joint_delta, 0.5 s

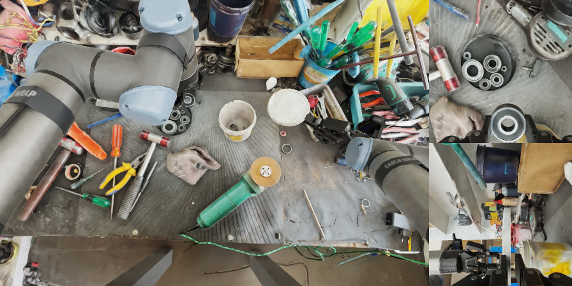R joints -98 -117 -115 -129 203 -90, 551 -267 145, 51 86 0, -1 0 -100, 13. L joints -100 -110 -88 -71 90 -60, 588 63 176, 1 0 -100, 76 -65 1, 40. Camera 305 -19 793, 26 1 -97, 3 -100 0

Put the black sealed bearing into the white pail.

R500500500500500500487 L375406528577500466460
